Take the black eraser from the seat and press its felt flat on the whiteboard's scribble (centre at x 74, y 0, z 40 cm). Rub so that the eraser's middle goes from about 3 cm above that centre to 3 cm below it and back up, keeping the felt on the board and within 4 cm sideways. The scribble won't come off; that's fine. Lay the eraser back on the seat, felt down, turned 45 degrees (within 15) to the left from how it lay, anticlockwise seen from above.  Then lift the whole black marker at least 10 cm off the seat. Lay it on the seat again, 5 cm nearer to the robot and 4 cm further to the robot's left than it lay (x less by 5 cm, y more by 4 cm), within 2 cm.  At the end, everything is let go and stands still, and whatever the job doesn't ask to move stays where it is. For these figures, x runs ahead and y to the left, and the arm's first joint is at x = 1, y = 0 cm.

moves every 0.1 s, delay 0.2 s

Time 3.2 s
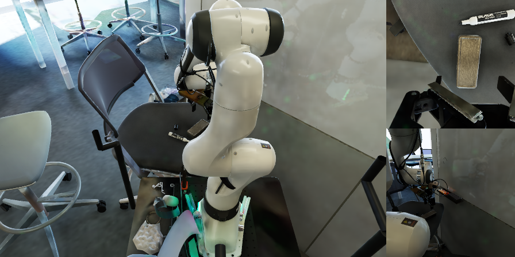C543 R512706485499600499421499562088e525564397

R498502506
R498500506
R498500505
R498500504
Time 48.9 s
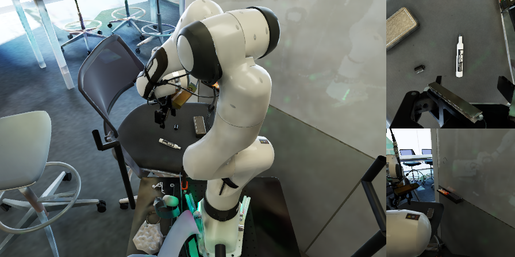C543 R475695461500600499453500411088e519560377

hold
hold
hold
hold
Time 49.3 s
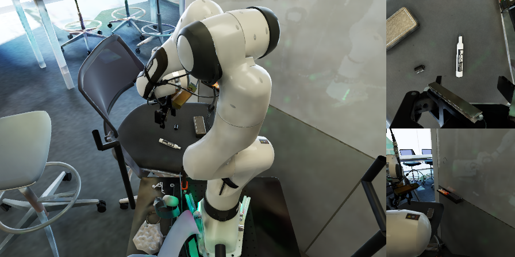C543 R475695461500600499453500411088e519560377

done
